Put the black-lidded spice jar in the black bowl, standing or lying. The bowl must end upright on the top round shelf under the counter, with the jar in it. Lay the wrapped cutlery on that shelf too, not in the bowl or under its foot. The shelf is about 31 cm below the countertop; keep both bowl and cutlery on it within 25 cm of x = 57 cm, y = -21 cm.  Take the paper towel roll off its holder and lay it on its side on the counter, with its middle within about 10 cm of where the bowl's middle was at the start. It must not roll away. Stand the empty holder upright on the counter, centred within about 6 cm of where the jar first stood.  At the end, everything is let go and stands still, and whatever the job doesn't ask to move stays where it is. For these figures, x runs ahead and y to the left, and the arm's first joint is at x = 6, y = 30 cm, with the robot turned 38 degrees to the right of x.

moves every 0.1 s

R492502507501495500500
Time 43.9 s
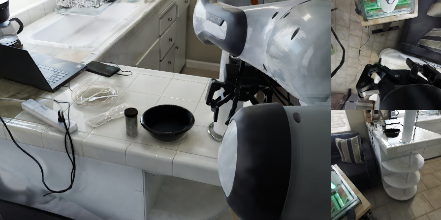C533 R544625425492600494400492503087e543552310

R485504515501490500500
R475507525502484501500
R468509532503480501500
R471507531502482501500
R469506533502482502500
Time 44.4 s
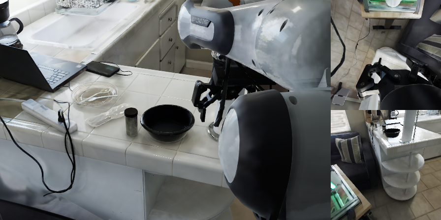C533 R536628432493600496401493484087e543551315

R467505535502480503500
R470504532502482503500
R468505533503481503500
R467505535503480503500
R470504532502482503500
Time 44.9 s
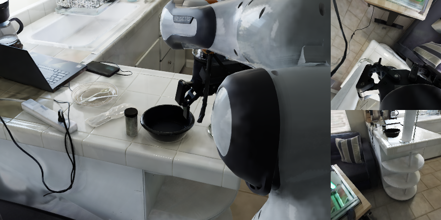C533 R526631443493600498408492462087e542550325

R468505533502481503500
R466505536503480503500
R469505532503482502500
R467505534502481502500
R465506535502480503500
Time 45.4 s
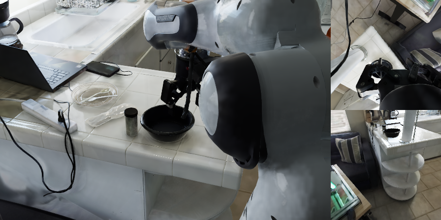C533 R515634453492600499419493442087e540550335

R469504533502482503500
R468506535502481503500
R466506537503479503500
R469505533503481503500
R466506535503481503500
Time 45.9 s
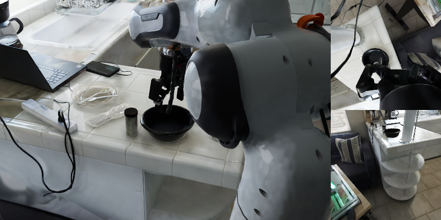C533 R505637463491600500435494424087e536551346

R465506536502480503500
R468505533502482502500
R466506535502481502500
R464507537503480503500
R467505534503482503500
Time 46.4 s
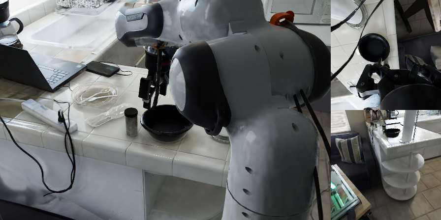C533 R494640473490600501454496411087e531555357

R468506534502482503500
R470505532502482503500
R471504530502483503500
R477503524501487503500
R480502521501489503500
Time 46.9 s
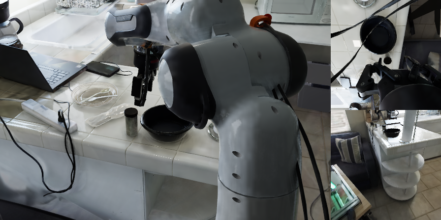C533 R486643482489599502471499404087e528559366

R482501517501491502500
R483500515500492502500
R485499513500492502500
R486499511500493502500
R490499508499494502500
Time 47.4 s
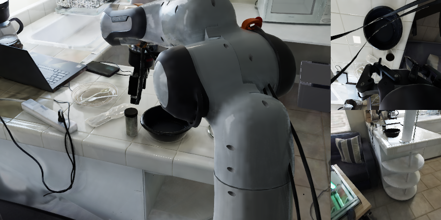C533 R482643487488599503479500402087e526562371

R490499507499495502500
R490499507499495502500
R489500507499494502500
R491499505499495502500
R493499503498496502500
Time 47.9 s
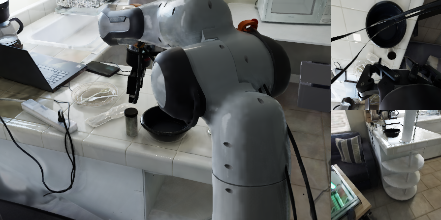C533 R480644489488599503483501401087e525563373

R495498501498498502500
R495498500498498502500
R496497499498498502500
R496497499498498502500
R497498499
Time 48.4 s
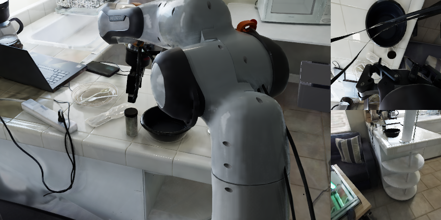C533 R479644489487599502485500401087e525564374

R498499500
hold
hold
hold
hold
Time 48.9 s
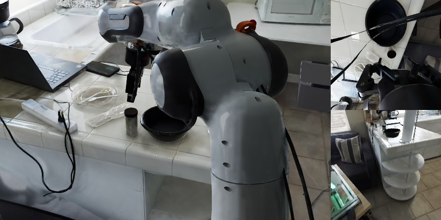C533 R478644489486599501486499401087e525564374

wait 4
R499510499
R498521499
R496536499500501500495
R495546500501501500495
R496538501
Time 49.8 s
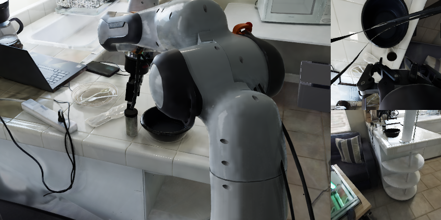C533 R477652489486599500486498401081e524565376

R496535501
R496529501
R496526501
R496524501502500500493
R497521501502500500493
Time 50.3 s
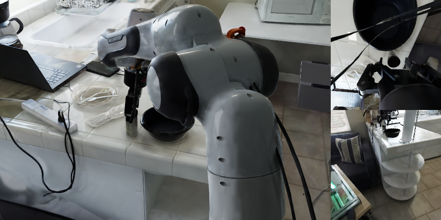C533 R476662489487599499486497401077e523568379

R497518501502500500494
R498515501
R498513500
R498509500
R498509500
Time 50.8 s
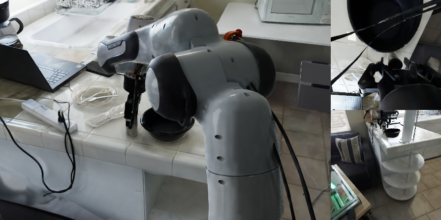C533 R476667489487599499486497401074e522569380

R498510500
R498511500
R498510500
R499507500
R499504500
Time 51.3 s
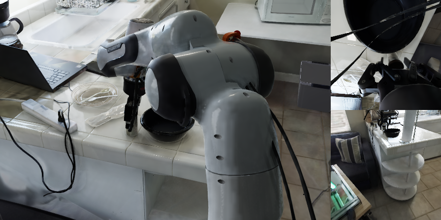C533 R475669489487599499486497401074e522569381

R499503500
R499502500503500500460
R499502500503500500460
R500502499502500500460
R500501498501500500460
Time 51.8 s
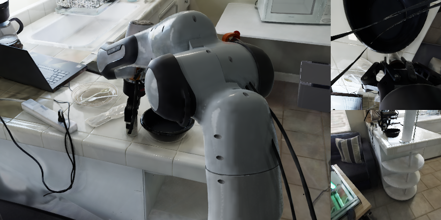C533 R475670490486599501485499401051e522569381

R501499498501500500460
R501498498501500500460
R501498498500500500460
R501498498500500500460
R501498499
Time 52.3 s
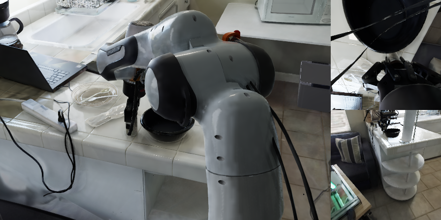C533 R475670490486599501486499401047e522569380

hold
hold
R501502500499500499460
R501502500499500499460
R501502500499500499460
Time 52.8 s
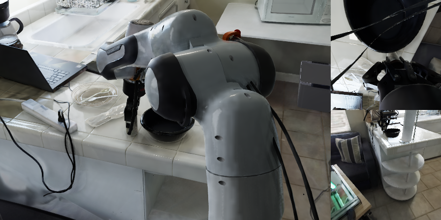C533 R475669489486599502485500401044e522568380

R501502500
R501502500
R501502500
R501502500
R501502500
R501502500
R500502500
R500502501
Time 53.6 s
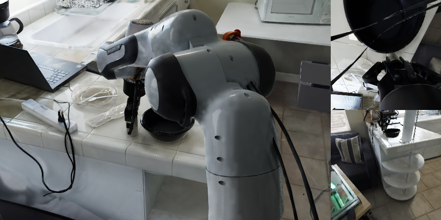C533 R475669489486599501485499401044e522568380

R500502501
R499502501
R499502501
R499502501
R499502501
R499489501
R498476501
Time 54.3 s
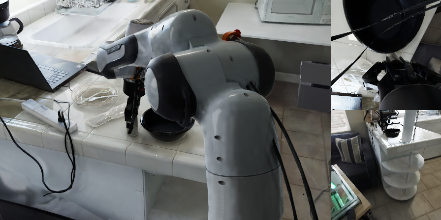C533 R475669489487599500486498401044e522568380

R497454501
R496433503
R508421504503501500490
R521417503503502500490
R536437503503502500490
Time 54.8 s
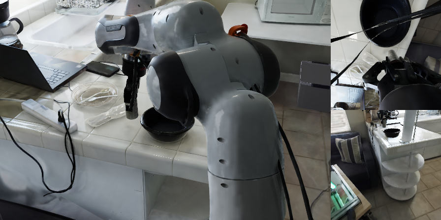C533 R477650490487599499486497401044e523566377

R547459504502502501490
R552477504
R552492504
R549499502
R545502500
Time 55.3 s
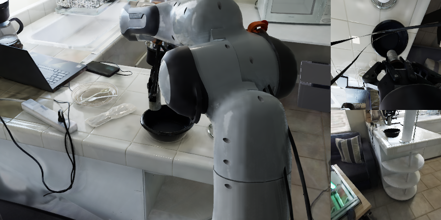C533 R496646492489599499484497401044e528564376

R534512498503499502490
R524521498503499503490
R514525498504499503490
R506526499504500503490
R501523501504500503490
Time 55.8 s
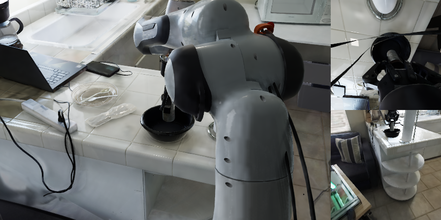C533 R506658491490599497485496401044e531565377

R498518502504500504490
R497512503505500504490
R497508504505500504490
R497504504505500503490
R497502504504500503490
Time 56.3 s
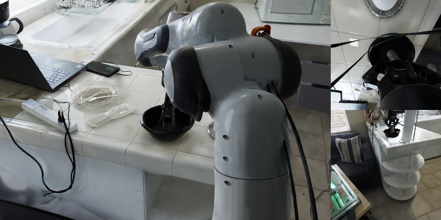C533 R506665491489599497485496401044e530565378

R497500505504500503490
R496500505504500504490
R496500505505500504490
R496501505505500504490
R497498505505500503490
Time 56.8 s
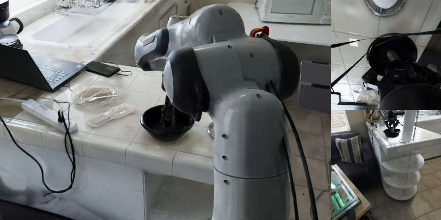C533 R506668491489599498486496401044e530566379

R497496504504501503490
R497496504504501503490
R497496504504501503490
R497496504504501503490
R497496504504501503490
R497496502503500503490
R497496501503500503490
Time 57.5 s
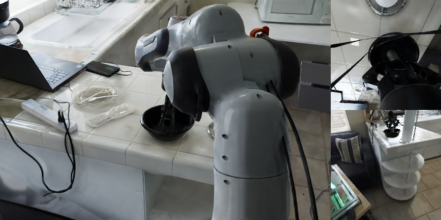C533 R506668492488599500485498401044e530566379

R498496499502500502490
R498496498
R499496497
R499496498
R500496499
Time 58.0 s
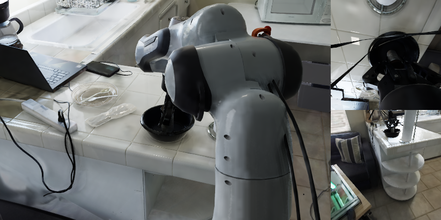C533 R505668492487599501485499401044e531565378

R500497500
R501498500
hold
hold
hold
hold
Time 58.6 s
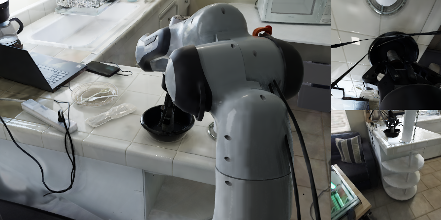C533 R505667492487599502485500401044e531565377

R500500500500500500526
R500500500500500500526
R500500500500500500526
R500500500500500500520
R500501500500500500512
